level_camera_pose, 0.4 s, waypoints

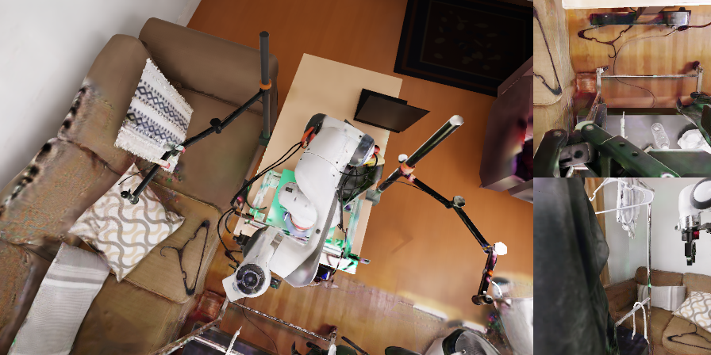R -27 1069 59, 2 100 8, 93 1 -36, 85. Camera 1780, 0 93 36, 100 0 0
R493767265502600508593501464085

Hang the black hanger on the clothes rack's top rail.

R488776266507600502593494465040
